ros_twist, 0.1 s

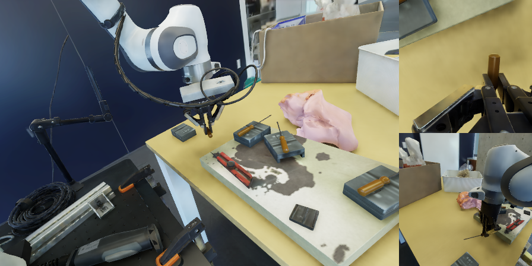R 572 123 66, -2 1 -100, -92 39 2, 14. Camera 294 -361 377, 39 78 -49, 81 -55 -22

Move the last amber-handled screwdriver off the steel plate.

twist: {linear: {x: 0.001, y: -0.001, z: -0.035}, angular: {x: 0.00, y: 0.00, z: 0.00}}
gripper: {position: 0.000}
